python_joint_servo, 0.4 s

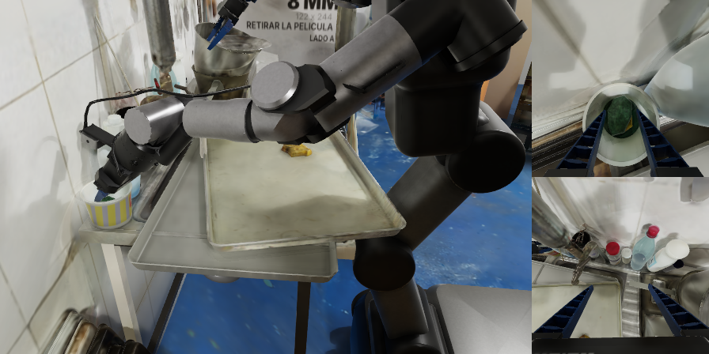R joints -36 -76 10 -106 109 -71 107, 497 -324 463, 59 16 -79, 26 -97 -1, 100. L joints -60 22 -35 -43 -139 -39 -98, 641 136 231, 64 -17 -75, -26 -97 0, 53. Camera 190 879 748, 11 -85 -51, -99 -12 0
right.servo_j([-0.625, -1.330, 0.171, -1.857, 1.900, -1.247, 1.859])
right.gripper.move(0.100)
left.servo_j([-1.040, 0.385, -0.608, -0.742, -2.425, -0.685, -1.719])
left.gripper.move(0.053)

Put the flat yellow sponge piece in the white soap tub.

right.gripper.move(0.101)
left.servo_j([-0.934, 0.527, -0.602, -1.134, -2.497, -0.880, -1.889])
